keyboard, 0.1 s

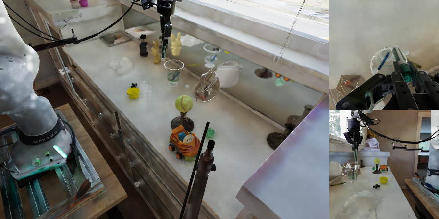R 1 359 822, -5 100 1, -18 -2 98, 18. Camera 587, 0 69 73, 100 0 0

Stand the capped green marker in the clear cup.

> d6 f1 s1 q1 x18
